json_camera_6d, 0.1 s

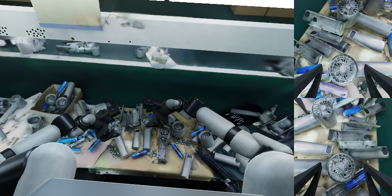R 5 92 848, -69 43 58, 1 -79 61, 76. L -139 128 815, 57 28 77, 39 73 -55, 74. Camera 758, 3 -68 -73
{"right": {"position": [0.005, 0.092, 0.848], "rotation": [-0.723, -0.425, -0.545, 0.010, -0.795, 0.607], "gripper": 0.076}, "left": {"position": [-0.139, 0.128, 0.815], "rotation": [0.723, -0.619, -0.307, 0.393, 0.734, -0.554], "gripper": 0.074}}

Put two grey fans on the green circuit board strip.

{"right": {"position": [0.003, 0.097, 0.854], "rotation": [-0.724, -0.423, -0.546, 0.010, -0.797, 0.604], "gripper": 0.076}, "left": {"position": [-0.138, 0.128, 0.820], "rotation": [0.726, -0.609, -0.319, 0.387, 0.746, -0.542], "gripper": 0.075}}
